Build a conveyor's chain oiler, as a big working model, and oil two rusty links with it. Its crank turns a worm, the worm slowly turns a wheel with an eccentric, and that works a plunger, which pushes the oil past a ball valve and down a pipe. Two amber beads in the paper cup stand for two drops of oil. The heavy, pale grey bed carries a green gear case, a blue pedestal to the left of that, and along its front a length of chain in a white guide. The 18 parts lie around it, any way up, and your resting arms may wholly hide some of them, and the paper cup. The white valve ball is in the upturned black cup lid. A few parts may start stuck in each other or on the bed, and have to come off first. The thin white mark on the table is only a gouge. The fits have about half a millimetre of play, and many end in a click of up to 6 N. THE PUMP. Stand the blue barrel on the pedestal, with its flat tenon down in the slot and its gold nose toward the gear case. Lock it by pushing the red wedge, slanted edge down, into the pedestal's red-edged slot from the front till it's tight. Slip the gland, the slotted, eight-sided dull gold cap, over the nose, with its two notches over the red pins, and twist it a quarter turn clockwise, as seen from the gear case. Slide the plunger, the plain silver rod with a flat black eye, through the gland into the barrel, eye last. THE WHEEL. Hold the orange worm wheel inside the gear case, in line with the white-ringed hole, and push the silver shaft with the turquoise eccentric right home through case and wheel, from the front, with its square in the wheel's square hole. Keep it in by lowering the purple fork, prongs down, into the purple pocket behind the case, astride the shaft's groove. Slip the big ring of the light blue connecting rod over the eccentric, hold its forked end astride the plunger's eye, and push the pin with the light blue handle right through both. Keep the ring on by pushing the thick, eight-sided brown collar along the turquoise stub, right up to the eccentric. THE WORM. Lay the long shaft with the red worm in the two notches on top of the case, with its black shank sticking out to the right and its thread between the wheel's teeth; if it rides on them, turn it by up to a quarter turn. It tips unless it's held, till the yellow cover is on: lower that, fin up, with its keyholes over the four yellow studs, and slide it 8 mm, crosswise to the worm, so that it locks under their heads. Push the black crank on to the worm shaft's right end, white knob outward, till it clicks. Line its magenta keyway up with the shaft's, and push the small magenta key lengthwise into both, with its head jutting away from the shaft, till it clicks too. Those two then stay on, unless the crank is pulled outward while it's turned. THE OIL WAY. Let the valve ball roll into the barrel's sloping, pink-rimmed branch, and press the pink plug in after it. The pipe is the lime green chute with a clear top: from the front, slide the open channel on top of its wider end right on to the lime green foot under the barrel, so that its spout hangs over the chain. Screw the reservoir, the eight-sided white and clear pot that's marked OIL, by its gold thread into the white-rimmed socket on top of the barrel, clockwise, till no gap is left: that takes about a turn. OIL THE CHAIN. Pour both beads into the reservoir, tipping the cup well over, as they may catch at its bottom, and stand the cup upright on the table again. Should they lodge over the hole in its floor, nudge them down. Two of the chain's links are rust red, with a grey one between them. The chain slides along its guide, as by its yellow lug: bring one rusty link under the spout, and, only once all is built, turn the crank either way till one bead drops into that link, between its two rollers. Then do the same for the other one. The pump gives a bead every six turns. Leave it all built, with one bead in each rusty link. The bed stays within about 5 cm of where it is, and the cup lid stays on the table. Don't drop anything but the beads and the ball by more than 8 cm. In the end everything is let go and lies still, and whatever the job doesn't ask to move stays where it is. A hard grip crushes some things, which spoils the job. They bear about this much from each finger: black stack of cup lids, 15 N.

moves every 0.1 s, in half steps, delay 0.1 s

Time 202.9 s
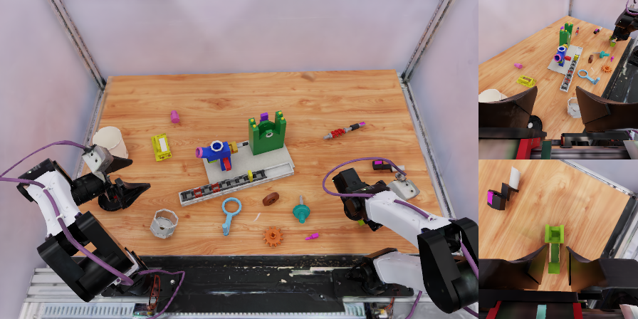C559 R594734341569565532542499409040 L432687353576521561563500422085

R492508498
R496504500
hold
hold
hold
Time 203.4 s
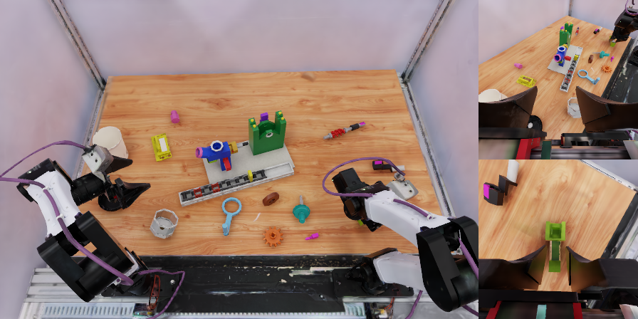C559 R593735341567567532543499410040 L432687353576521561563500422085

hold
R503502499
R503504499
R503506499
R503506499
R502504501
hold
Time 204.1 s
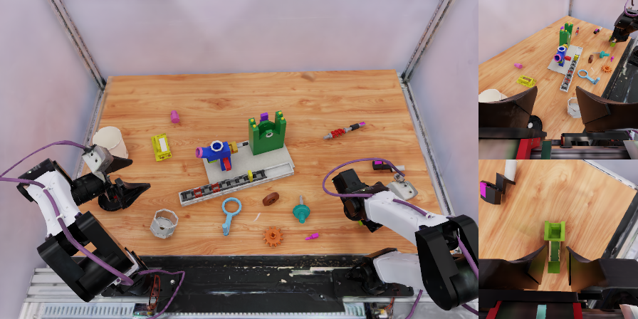C559 R593736341567567531543499410040 L432687353576521561563500422085

R501500503501502498460
R502500501501502498460
R502500501501502498473
R502498501501500498479
R502498501501500498479
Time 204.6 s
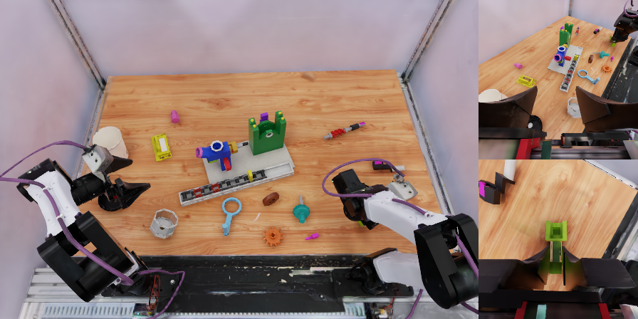C559 R593736341567567531543499410022 L432687353576521561563500422085

R502498501501500498479
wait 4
R502474501
R503448499
R479438520503490499490
R457432547507478499490
R443442560505470498490
R433452558505464496490
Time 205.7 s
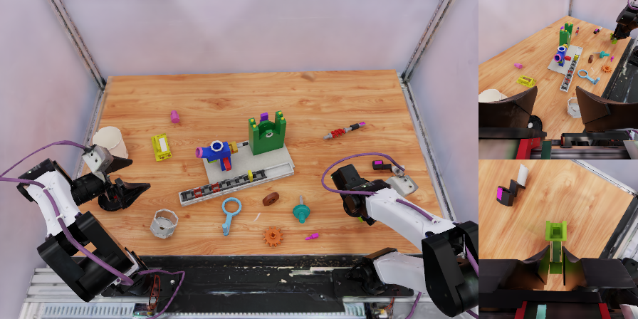C559 R590730344565567535547500412022 L432687353576521561563500422085

R430452559503462495490
R427452560505462496490
R423448560506464497490
R417448557507464495490
R413448557509462496490
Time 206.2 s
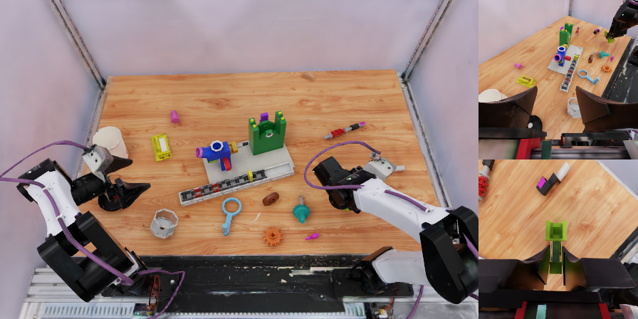C559 R578725352557566548565499424022 L432687353576521561563500422085

R410448553511462497490
R408448549512464500490
R404446549512462500490
R397444545513462501490
R396444542513462501490
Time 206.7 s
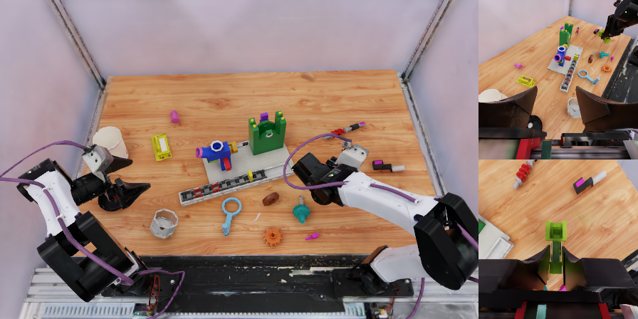C559 R562720358546565561581498441022 L432687353576521561563500422085

R393446539513464501490
R421452531512474502490
R419454525512474502490
R415452521512472502490
R394448521512468502490
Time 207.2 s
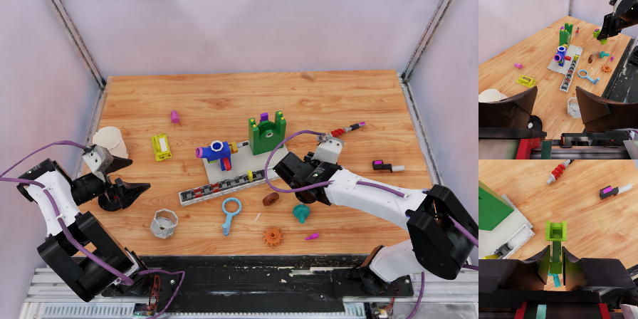C559 R548717362534563569590498457022 L432687353576521561563500422085

R412452522514474503490
R412452517514474503490
R412452513514474503490
R394448509513468505490
R411450512512476507490
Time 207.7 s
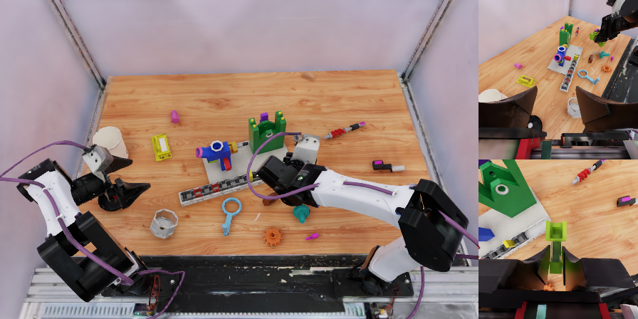C559 R534714362523561575596497473022 L432687353576521561563500422085

R411452507512476507490
R408454501512474507490
R390452495512468507490
R410454497514474508490
R408452496513476510490
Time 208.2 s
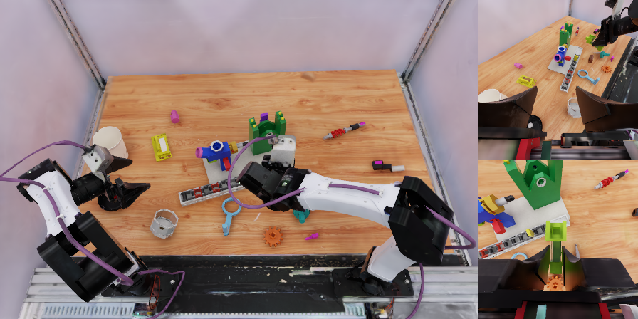C559 R520711360511560579599497489022 L432687353576521561563500422085

R405454493513476510490
R389452485513470510490
R406456491513476510490
R408456487513476510490
R405456485512476511490
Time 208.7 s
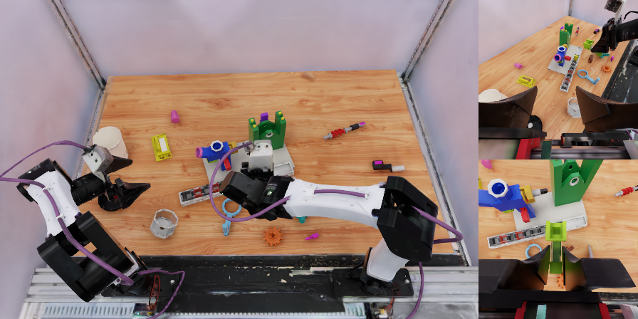C559 R507710357499558582600496503022 L432687353576521561563500422085

R389456477512470511490
R405456481512476511490
R404464483511476513490
R401472483511476513490
R387478480511472513490
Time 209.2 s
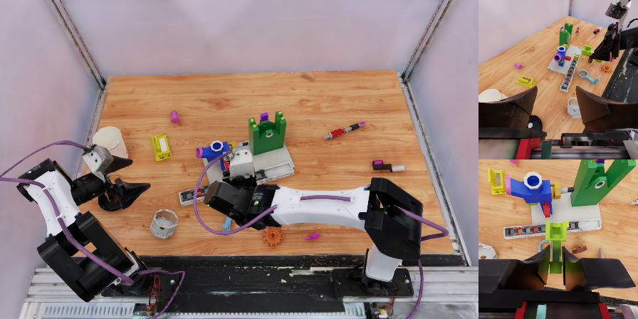C559 R494710353489555582598495517022 L432687353576521561563500422085

R398500498510476515490
R416516519507482516490
R434526539506488517490
R447516532505490516490
R461516537504492514490
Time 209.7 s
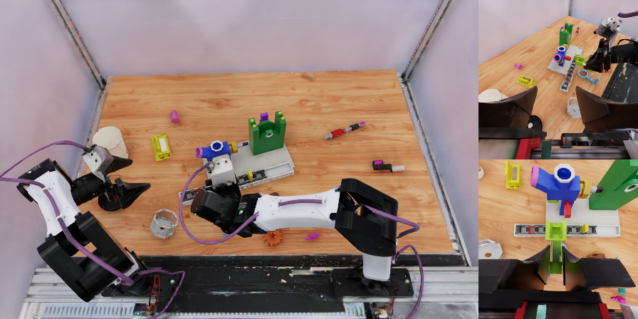C559 R483717353481553583596494526022 L432687353576521561563500422085

R467512534502492513490
R469512535502492513490
R472514533500492512490
R475510527501492510490
R474504522500492512490
